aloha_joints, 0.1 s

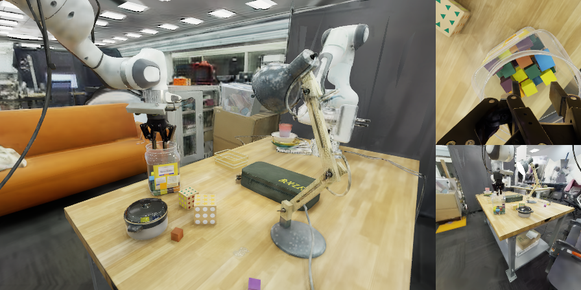R joints 11 42 -4 -80 3 123 -12, 725 103 186, 0 0 -100, -29 96 0, 38. Camera 143 -477 440, 84 46 -29, 49 -87 1
[0.194, 0.729, -0.073, -1.403, 0.057, 2.144, -0.206, 0.44]

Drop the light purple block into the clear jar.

[0.197, 0.721, -0.075, -1.416, 0.052, 2.144, -0.205, 0.43]
